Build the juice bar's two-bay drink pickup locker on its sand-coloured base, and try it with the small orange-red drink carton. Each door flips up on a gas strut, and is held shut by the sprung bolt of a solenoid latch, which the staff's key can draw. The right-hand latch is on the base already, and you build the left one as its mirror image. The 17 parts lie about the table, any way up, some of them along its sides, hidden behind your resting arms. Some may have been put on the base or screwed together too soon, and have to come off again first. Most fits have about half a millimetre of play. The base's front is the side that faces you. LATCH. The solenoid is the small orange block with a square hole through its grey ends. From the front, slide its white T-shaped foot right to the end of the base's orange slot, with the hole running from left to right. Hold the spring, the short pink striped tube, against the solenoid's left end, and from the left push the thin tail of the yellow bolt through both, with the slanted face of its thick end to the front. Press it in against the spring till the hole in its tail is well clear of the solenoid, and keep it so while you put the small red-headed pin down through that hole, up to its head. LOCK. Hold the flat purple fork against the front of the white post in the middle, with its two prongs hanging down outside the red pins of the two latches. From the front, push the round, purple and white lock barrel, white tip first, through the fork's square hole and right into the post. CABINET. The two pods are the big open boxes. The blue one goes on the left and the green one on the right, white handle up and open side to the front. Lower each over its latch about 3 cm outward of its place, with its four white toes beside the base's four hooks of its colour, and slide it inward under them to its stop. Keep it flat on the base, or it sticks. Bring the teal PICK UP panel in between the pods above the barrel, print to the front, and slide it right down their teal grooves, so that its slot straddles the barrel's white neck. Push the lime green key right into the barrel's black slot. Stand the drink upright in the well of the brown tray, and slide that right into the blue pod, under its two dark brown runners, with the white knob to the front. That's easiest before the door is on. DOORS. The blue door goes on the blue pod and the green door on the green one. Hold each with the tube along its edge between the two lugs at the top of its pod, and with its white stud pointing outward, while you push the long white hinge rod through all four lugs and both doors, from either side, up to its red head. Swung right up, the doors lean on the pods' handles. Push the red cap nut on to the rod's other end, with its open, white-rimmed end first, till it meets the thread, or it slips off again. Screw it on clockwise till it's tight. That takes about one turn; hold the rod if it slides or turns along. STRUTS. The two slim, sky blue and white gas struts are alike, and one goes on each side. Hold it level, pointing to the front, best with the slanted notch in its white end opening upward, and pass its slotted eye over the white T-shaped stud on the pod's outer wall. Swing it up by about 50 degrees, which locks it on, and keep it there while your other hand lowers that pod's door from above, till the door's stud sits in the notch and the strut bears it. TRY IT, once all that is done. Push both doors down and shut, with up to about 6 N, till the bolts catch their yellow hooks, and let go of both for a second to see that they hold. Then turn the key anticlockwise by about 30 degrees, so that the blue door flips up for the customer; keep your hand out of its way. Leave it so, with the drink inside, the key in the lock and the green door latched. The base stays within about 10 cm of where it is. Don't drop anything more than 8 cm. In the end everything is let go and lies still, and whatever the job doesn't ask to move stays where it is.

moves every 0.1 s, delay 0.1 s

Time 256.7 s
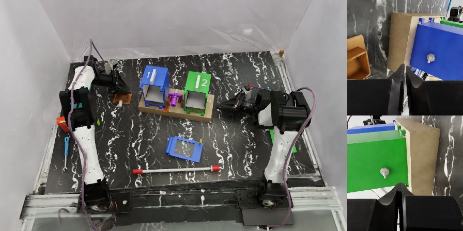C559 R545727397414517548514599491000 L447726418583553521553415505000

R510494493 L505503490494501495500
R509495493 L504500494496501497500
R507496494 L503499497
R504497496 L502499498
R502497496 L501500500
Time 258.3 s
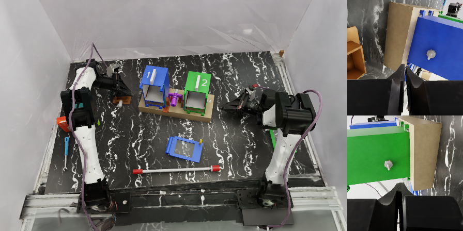C559 R549725395414517548515599492000 L449727415585549516548413510000

L457492497511496520500
L447482498515495525500
L441475500518494527500
L441476499518494529500
L443483499517495529540
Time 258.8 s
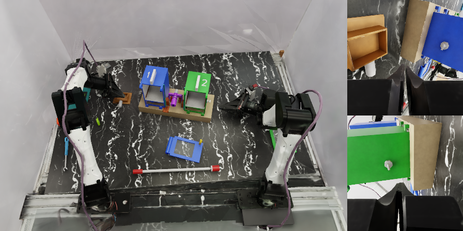C559 R549725395414517548515599492000 L435725413572564526566425503000

L443491498515495529540
L442496498515495529534
L440498498515494529500
L438499500516494530500
L437498502517494531500
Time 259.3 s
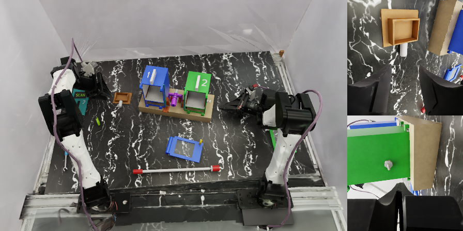C559 R549725395414517548515599492000 L420725411553576537582443498041

L437500504517494531500
L437502504517494531500
L439502505517494530500
L443500506516494527500
L449496507515495525500
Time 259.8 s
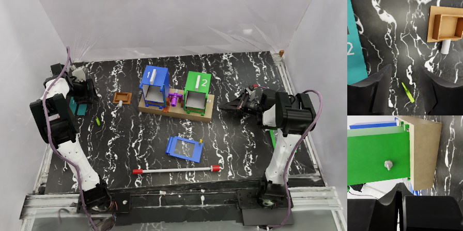C559 R549725395414517548515599492000 L403731408529582549595468496041

L460490509513495519500
L464487508512496517500
L468486507511496516500
L469487505510496515500
L471487503509495514500
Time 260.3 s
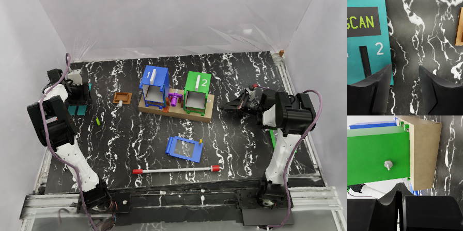C559 R549725395414517548515599492000 L394734409515581557599485495041

L472487503508495512500
L473486503508495512500
L473485503508495511500
L474485502508495511500
L477484502507495510500
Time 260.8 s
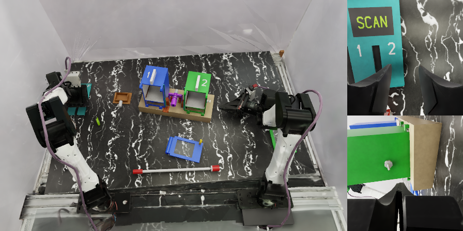C559 R549725395414517548515599492000 L389736409510579560600492495041

L480483502506496509500
L483482503506496508500
L484483502505496507500
L485483501505496507500
L485483500504496506500
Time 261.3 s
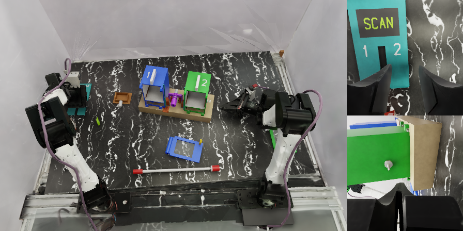C559 R549725395414517548515599492000 L388736409507579562600495495041

L487484501504496505500
L490489502503497504500
L495497501
L500503499
L502505498
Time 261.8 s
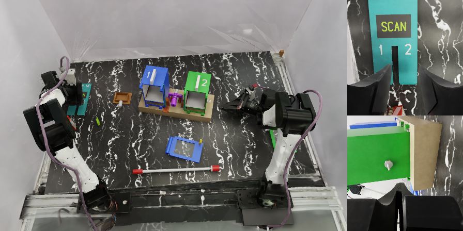C559 R549725395414517548515599492000 L384731410500576565600501499041

L502504499
L502503500
L502503500
L502503500
L501502500
L501502499
L501502500
L501502500
L503509502
L504514504
L505518506499501498500
L505521507
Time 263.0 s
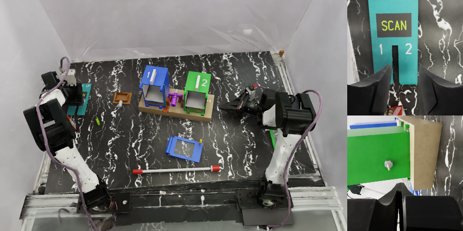C559 R549725395414517548515599492000 L383732410500576565600501499041

L506520506
L506516507
L506512509
L505512509
L505513508
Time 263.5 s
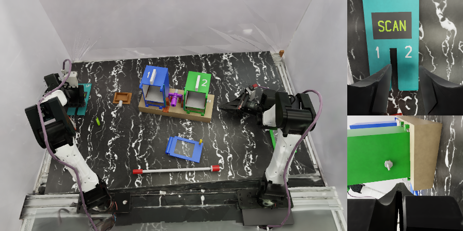C559 R549725395414517548515599492000 L384736410501577564600500498041

L505513507
L504510507
L504507506
L504506506
L504505505
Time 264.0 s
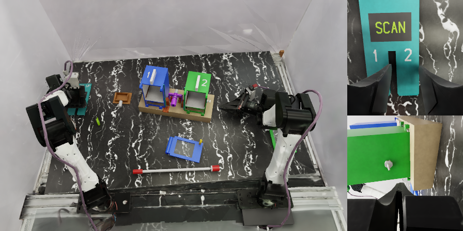C559 R549725395414517548515599492000 L384739411501577564600500498041

L504505505
L505505505
L504505504
L502502503
L500499502
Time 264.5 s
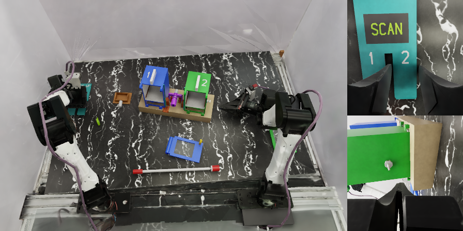C559 R549725395414517548515599492000 L385741412502577564600499498041

L499497502
L499497501
L499498501
L499498501
L499498501
L499498501
L499498501
L499498501
L499498501
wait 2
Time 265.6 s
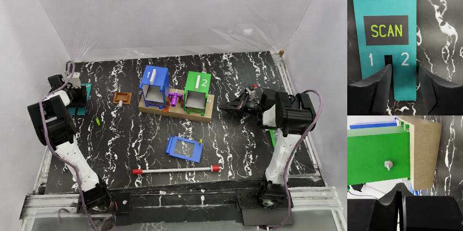C559 R549725395414517548515599492000 L385740413502577564600499498041

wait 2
L500502500
L500504501
L500507502
L500509503501499500500
L500509503
L500507502
L501506500
L501507498
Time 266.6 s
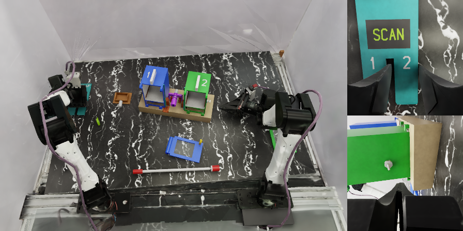C559 R549725395414517548515599492000 L385741414501575566600500499041

L502507498
L502507497
L502507497498500500482
L502507497498500500482
L502506496498500500487
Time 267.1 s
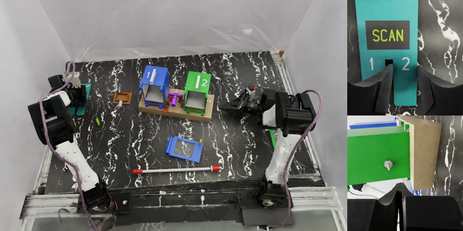C559 R549725395414517548515599492000 L385741414501575566600500499037

L502506496498500500487
L502506496498500500487
L502506496
L502506496
L502506496
L502506496
L502506496
L501506495
L502506495
L502506495
L502506495
L502506495
L502505495
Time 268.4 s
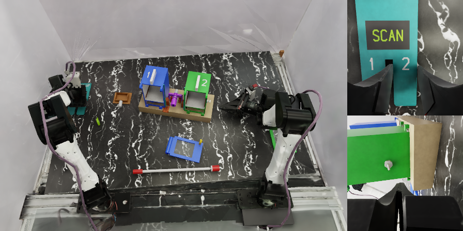C559 R549725395414517548515599492000 L385741415501575567600500499037

L502506495
L502506495
L502506495
L502506495
L502493495
L502481495
L502469494
L502457494
L501457496
L499457500
L496460505505500502490
L495461508506500502490
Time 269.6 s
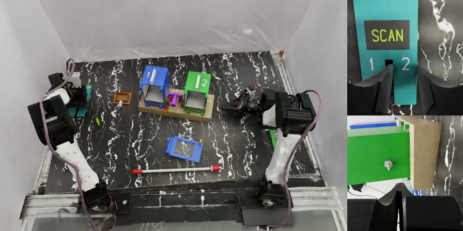C559 R549725395414517548515599492000 L386740411503580560600497499037

L495462509507500502490
L494462509507500502490
L494464510508500503490
L494469511508500503490
L495481508506500502490
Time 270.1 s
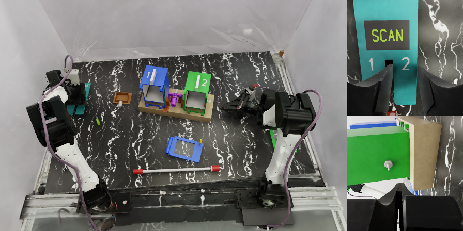C559 R549725395414517548515599492000 L386733412502579562600498499037

L497495504
L499505501
L500506501
L500506501
L500506501
L500506500
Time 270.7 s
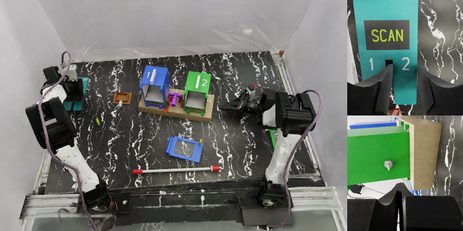C559 R549725395414517548515599492000 L385728414500576565600500499037

L501507500
L502507499
L502507498
L502508498
L501508497
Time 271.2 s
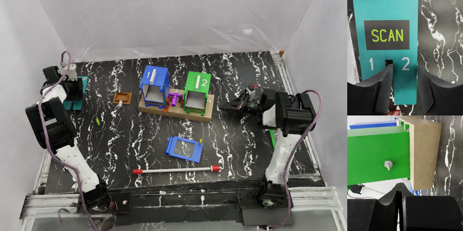C559 R549725395414517548515599492000 L385728414500575566600501499037

L501507497
L501505497
L501502498
L501502498
hold
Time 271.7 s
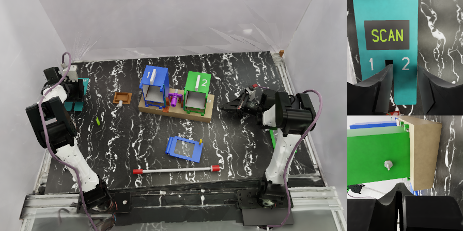C559 R549725395414517548515599492000 L385730414501576565600500499037

hold
hold
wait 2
R495479499500503499500 L515484500503503503490
R490457498500505498500 L531469499506506506490
R486437497501507497500 L543452498509509510490
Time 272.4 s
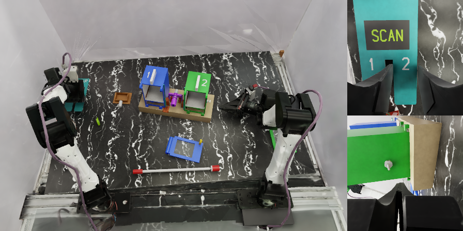C559 R549724395414518548515598491000 L387731413502577564600499498037

R484422499503508495500 L549432503514511513490
R487445499501506497500 L531436508515507513490
R489456499496508497500 L525439506514505513490
R490458501493509497500 L526448502512505513490
R488443501494510496540 L535448498511506514490
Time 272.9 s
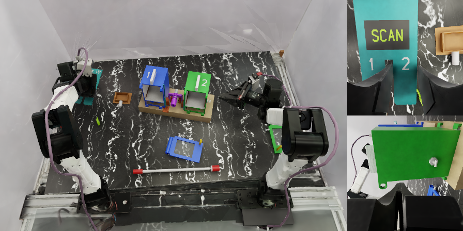C559 R545702393418518555519598495000 L404715413504569572599509486037

R485424501499510496540 L544440498513508515490
R485420501501510495540 L545434497515508516490
R486428499498511495540 L542435495515507516490
R485436499495513495540 L540441491514506516490
R485438497495514495534 L541446489513506516490
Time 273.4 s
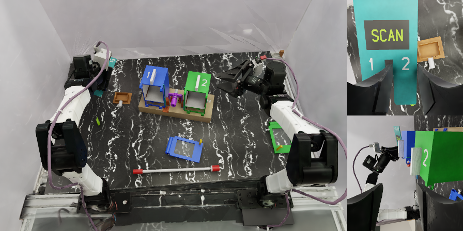C559 R538672394425521563523597496078 L425695413506558581593527474037

R482438496496516494512 L542449485513507516490
R480436495497518493506 L543450483513507516490
R479448494498520492500 L538455481513505515490
R480460494498522491500 L533460481512504514490
R485473495498523491500 L526465482511502513490
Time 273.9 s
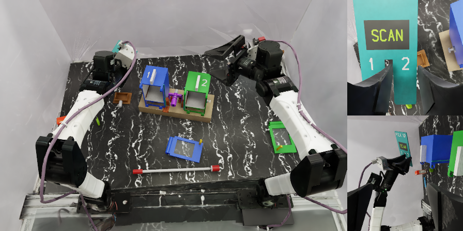C559 R526650392435526572530595493089 L447681408512548587583544465037

R487481498499524491500 L524468483512502512490
R489483500501524491500 L525469482512502512490
R489487502501524491500 L525469481513502511490
R497492505501519493500 L527466481514503510490
R506494507501515495500 L527465480515503510490
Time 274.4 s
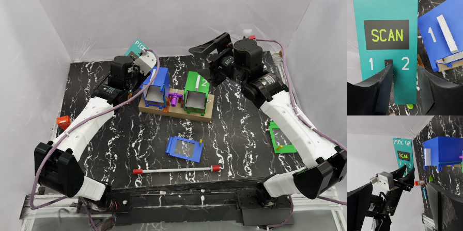C559 R516645389451531581537592487089 L460676402515544589573556461037

R513495507501512497500 L526465481515502509490
R512492505502509499500 L527466480516502509490
R508490503502506500500 L526468479516502508490
R506489502502504500500 L524469479516501508490
R505489501502503501500 L525468479516501508490
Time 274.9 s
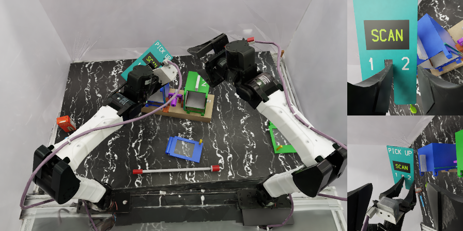C559 R517647390460534585539590483089 L476671394521536591561568459037

R502492500 L525467480516501507490
R501497500 L522468481515501506490
L512473487512499504490
L508475489511498504490
L506478491510497503490
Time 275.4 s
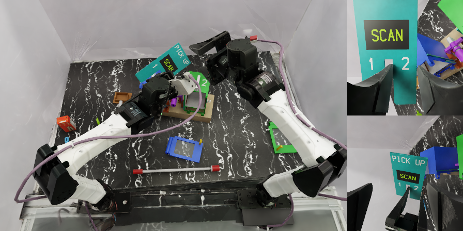C559 R518644390462532587538591483089 L489666386527527592549578462037

L508479490509498503490
L508481491508498502490
L505483494507497501490
L503483496507497501490
L503484497507497500490
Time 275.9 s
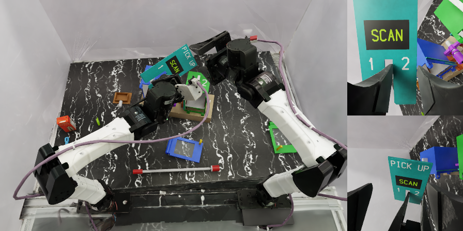C559 R518644390462532587538591483089 L494663382529524593545582465037

L503485497506497500490
L504486497506497500490
L504487497505497501490
L502487499505497500490
L499487500504497499490
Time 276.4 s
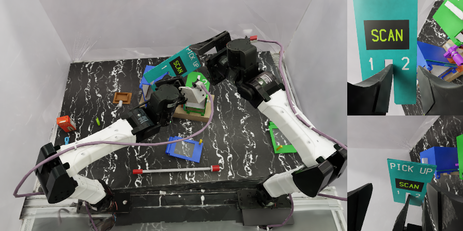C559 R518644390462532587538591483089 L497663381530522593542584466037

L497486501504496498490
L496486501504496498490
L496486501504496498490
L497486501504496498490
L497486501504497498490
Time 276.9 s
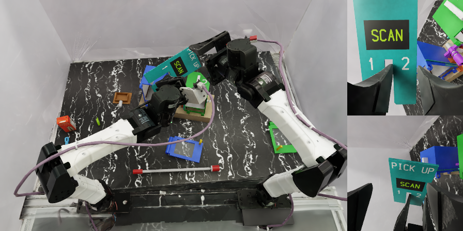C559 R518644390461532586538591483089 L496662381529521593542585468037

L499488500503498498490
L500490500502499498490
L500492500
L500496500
hold
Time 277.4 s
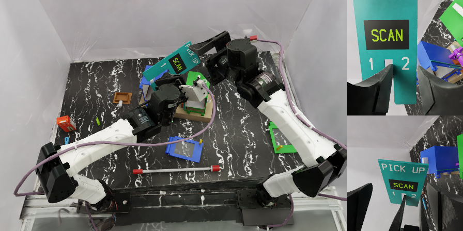C559 R518644390461532586538591483089 L496659381527518595544585471037

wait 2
R499502505
R498504509
R496506513501501499500
R494508517
R493509521
R493509524
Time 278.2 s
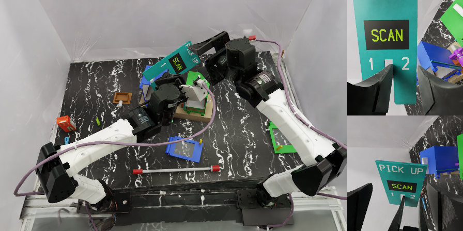C559 R517646392461533586539591483089 L496659381527518595544585471037

R493503520
R494497516
R495493513503500500500
R496492511
R496498511500501499500
